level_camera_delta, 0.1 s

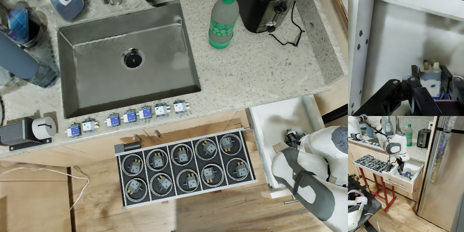R 374 941 95, 0 100 0, -41 0 91, 36. Camera 850, -6 97 26, 100 6 0

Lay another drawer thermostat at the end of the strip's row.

R490442504500492500464
